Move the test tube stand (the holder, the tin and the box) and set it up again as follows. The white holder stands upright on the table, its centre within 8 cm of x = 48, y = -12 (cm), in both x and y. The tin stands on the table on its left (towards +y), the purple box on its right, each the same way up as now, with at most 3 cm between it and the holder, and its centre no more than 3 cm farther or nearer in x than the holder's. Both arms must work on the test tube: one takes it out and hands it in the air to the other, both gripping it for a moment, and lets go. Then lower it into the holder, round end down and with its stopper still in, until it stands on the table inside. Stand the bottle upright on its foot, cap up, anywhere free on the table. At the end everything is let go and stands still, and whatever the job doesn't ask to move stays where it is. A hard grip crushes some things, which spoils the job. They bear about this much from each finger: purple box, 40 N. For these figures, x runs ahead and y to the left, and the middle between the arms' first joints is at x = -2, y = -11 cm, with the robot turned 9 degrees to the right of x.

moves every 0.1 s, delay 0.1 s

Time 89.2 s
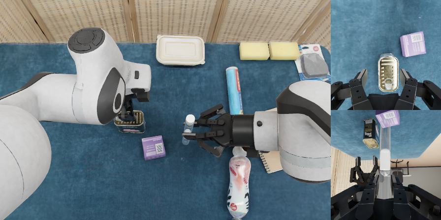C568 R512649298410542514485500401021e557546197 L476671323518598501500501400059e440549224

L552429497496507475500
L540428481496507474500
L529425467497507474500
L515427452498507475500
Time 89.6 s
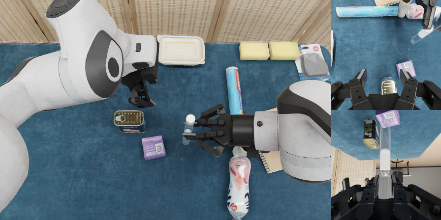C568 R512649298410542514485500401021e557546197 L491649323541591497495499400059e437547217

L506429441498506476500
L505444439499506478500
L507459440499505479500
L518484449499505480500
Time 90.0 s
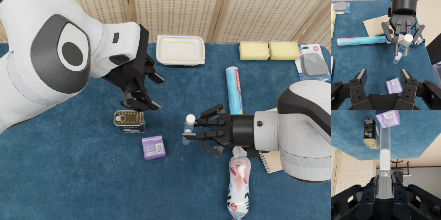C568 R512649298410542514485500401021e557546197 L495628311561579493491498400059e432544204

L529504458499505480500
L537522468499505484500
L542533476499504488500
L538532485500503493500
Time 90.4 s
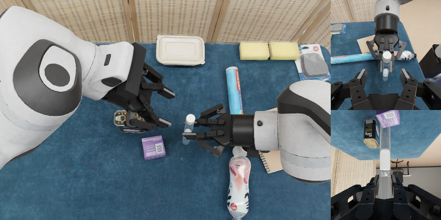C568 R512649298410542514485500401021e557546197 L502627301573567489487498401059e430544198

L533529491501502496500
L528524494501501497500
L524520496
L517514496
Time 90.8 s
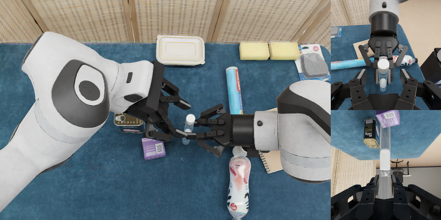C568 R512649298410542514485500401021e557546197 L511634298575565488486498401059e432544201

L511509496
L507506497
L505504497
L505504497502501498460
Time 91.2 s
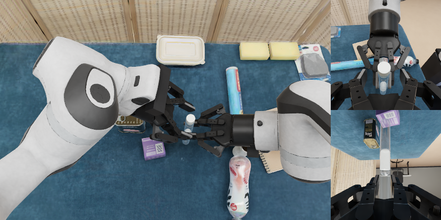C568 R512649298410542514485500401021e557546197 L513637298576564488486498401059e433544203

L505504497502501498460
L504504497501501499460
L503503497500501499460
L501502499500501500471
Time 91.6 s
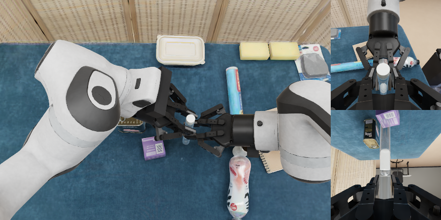C568 R512649298410542513485500401021e557546197 L514637297576564489486500401025e433544203

L501501499500501500479
L501500499500501500479
L501500499500501500479
hold
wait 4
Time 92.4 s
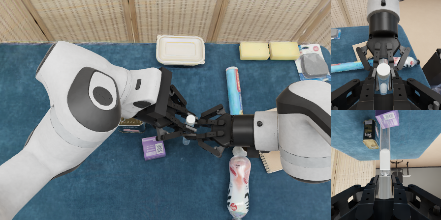C568 R512650297410542513486500401021e557546197 L514637297576564489486500401021e433544203

hold
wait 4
R499499501500501500539
R499499501500500500539
R499499500500500500539
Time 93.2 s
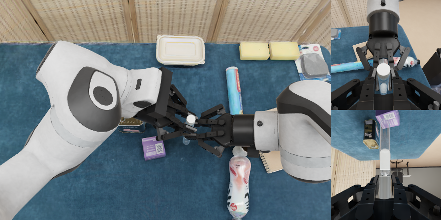C568 R512649298410542513485500401026e557546197 L515637297576563488485500401021e433544203

R499500499500500500529 L498500502
R508498495500500500517 L496498505
R518495493500500500506 L495497506
R529494492502495494517 L488492506
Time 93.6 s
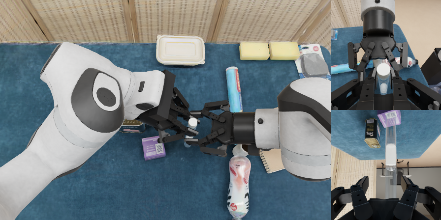C568 R513648299410542514485501401060e557546197 L516638296576563487483499401021e433544203

R539494490504490487517 L482488507
R546500491507484479515 L466488508
R549505492509480473500 L453488509
R549515493511477470500 L435491511
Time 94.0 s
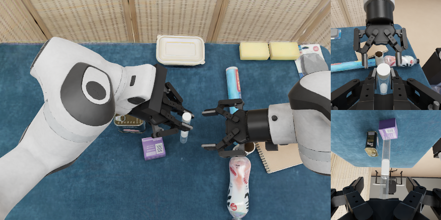C568 R524650297416554506497506400076e558546197 L511637299577563488485499401021e433544204

R550525495512476468500 L423493512
R549532497513476468500 L417496513
R548536498514474467500 L415497514501500501490
R546538499514473467500 L417498515
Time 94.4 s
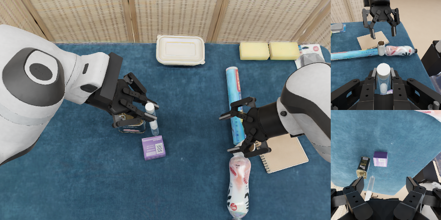C568 R539656296438579495523511403076e558546197 L488636304577563489486499401021e430544204

R545539500513472467500 L419500516
R547544500513472468500 L420503518500502502490
R550548498512472469500 L420506520500502503490
R541543496511475473500 L419507522500502503490
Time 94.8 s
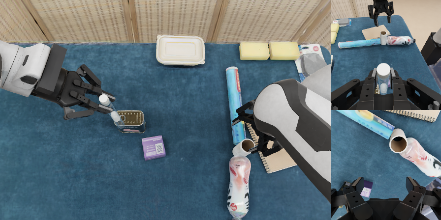C568 R554667297471596493550509414076e557547199 L462635309577563491487501401021e426545207

R530536495509477476500 L419507523499503503490
R516527495507482483500 L425507521499503502490
R506520495505488489500 L430507520498503502490
R501513496504493494500 L445506516498503502490
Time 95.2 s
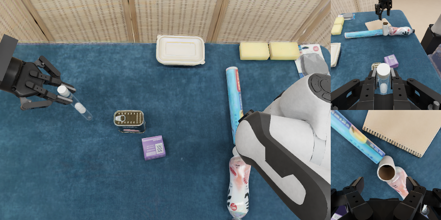C568 R563677297495600497568501427076e556547202 L438636315577563492487503401021e424547216

R500507496503496497500 L458505513498503503490
R500504497502497498500 L476504508498503503490
R501503497502498498500 L488502503499503503490
R501503497502498498500 L495501500499502502490
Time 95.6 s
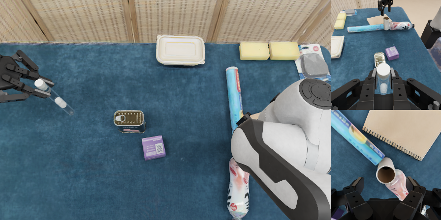C568 R563679297498600498570500429076e556547202 L425637319577564491487502401021e422549225

R501503497502498498500 L497500497
R500502496 L498499496
R499501496 L498499496
R499500497 L498499497
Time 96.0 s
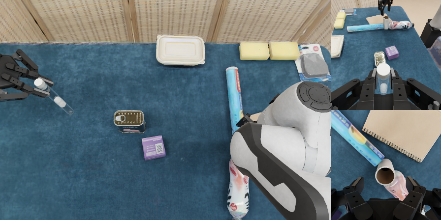C568 R564680297500600499571500430076e556547202 L425637319576564491486502401021e422550226

R499498498 L498499498
R500497499
R500497499
R500497499
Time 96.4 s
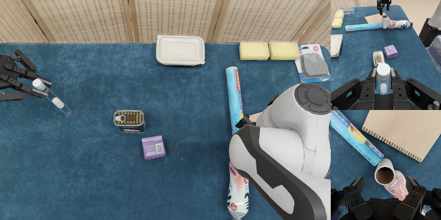C568 R564681296500600500571500430076e556547202 L424637319576565490485501401021e422550226

R500497499
R500497499
R500498499
R500499498
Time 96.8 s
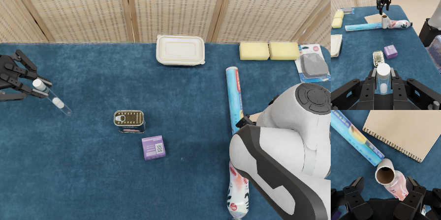C568 R564680296500600500571500430076e556547202 L424637319575565489485501401021e422550226

hold
hold
hold
hold
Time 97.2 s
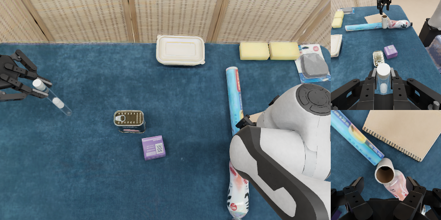C568 R563680296500600500571500430076e556547202 L424637319575565489485501401021e422550226

hold
R501512503
R501524506
R501536506
R501546507
R501548505
R500546503
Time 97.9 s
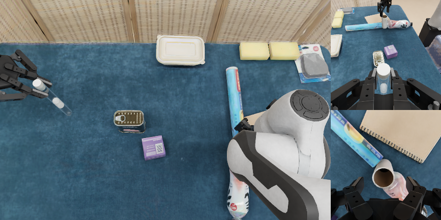C568 R564686295501600500571500430076e555548205 L424637319575565489485501401021e422550226

R499533504
R499522505
R500512506
R500508507
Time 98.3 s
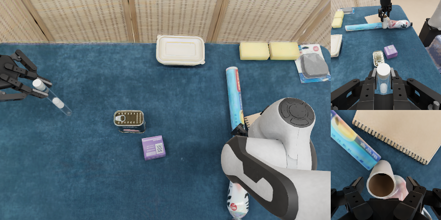C568 R564694294502600499571498430076e554551211 L424637319575565489485501401021e422550226

R500507507501500503460
R500507507501500503460
R500507506500499502460
R501507505500499501460
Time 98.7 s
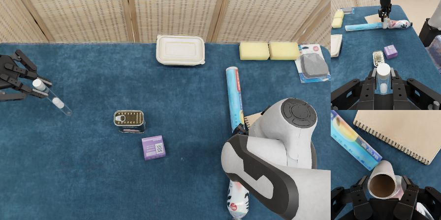C568 R564694295500600500571500430053e554551212 L424637319575565489485501401021e422550226

R500499503499499500460
R500492501499500500460
R500480500499500500460
R500469499499500500460
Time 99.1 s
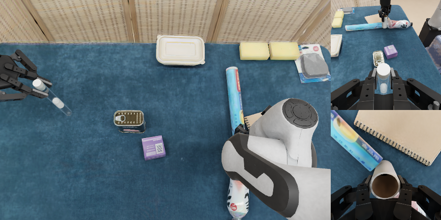C568 R564695295499600501571501430043e554551212 L424637319575565489485501401021e422550226

R500463500
R501460501
R503467499
R504476497
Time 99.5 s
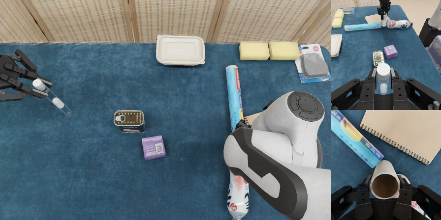C568 R563688297498600501571502430043e555550209 L424637319575565489485501401021e422550226

R505485495
R505489494
R505491494498500497490
R504491495
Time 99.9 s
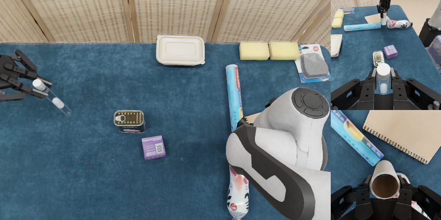C568 R563686297498600500572502430043e555549206 L424637319575565489485501401021e422550226

R502492497
R500494498
R499498499
R498501499
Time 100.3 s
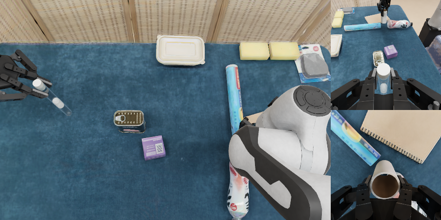C568 R564683296500600500571500430043e556548204 L424637319575565489485501401021e422550226

R498503499
R498503499
R499503499
R500503499
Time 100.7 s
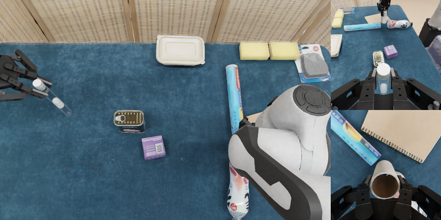C568 R564683296500600500571500430043e556548204 L424637319575565489485501401021e422550226

R501503499
R501502500
hold
hold
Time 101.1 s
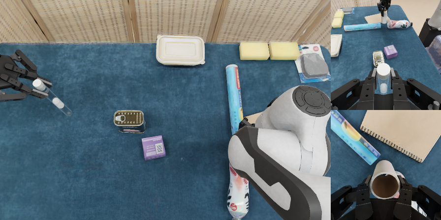C568 R564683296500600499571500430043e556548204 L424637319575565489485501401021e422550226

hold
R499495501501502500490
R497489502501506500490
R486487505500509500490
R476485508500512501490
R457488514500514501490
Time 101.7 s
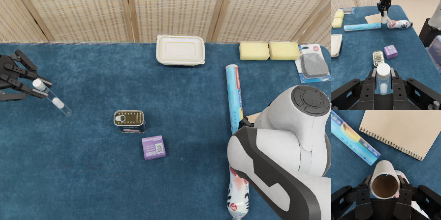C568 R563683296500600499566499425043e555548204 L424637319575565489486501401021e422550226

R442492519500515501490
R428497523500518501490
R421502526499520501490
R418508529498522501490
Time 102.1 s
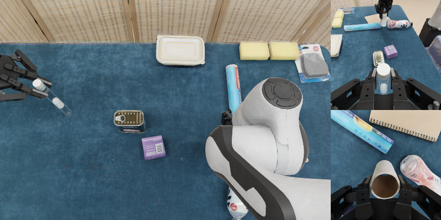C568 R546680300500600501553501415043e552548205 L424637319575565490486501401021e422550226

R419512532497523501490
R419515534497524501490
R419515535497525501490
R418515535497524502490
